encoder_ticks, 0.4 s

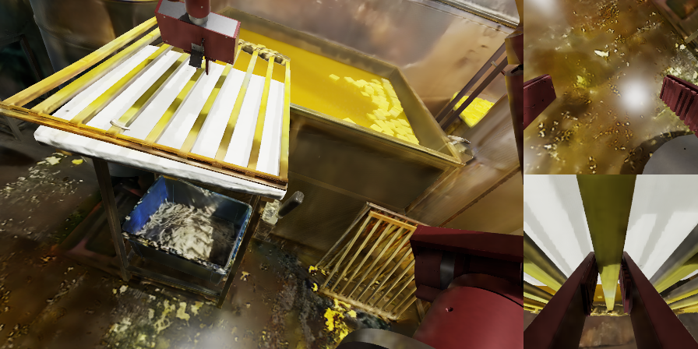R joints 65 98 -69 -64 -44 -60 83, 763 -375 839, 37 -36 -86, 70 71 1, 17. L joints 75 89 -78 -84 9 46 -16, 468 402 218, 50 0 -87, -1 -100 0, 92. Base. Head -41 51. Camera 209 -34 1140, 43 -57 -70, -60 -76 25
2784,3166,1258,1325,1549,1360,2995,17,2902,3059,1165,1097,2151,2577,1865,92,0,0,2048,1585,2629

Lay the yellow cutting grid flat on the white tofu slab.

2750,3168,1251,1328,1530,1386,2999,0,2902,3059,1165,1097,2151,2577,1865,92,0,0,2048,1585,2629
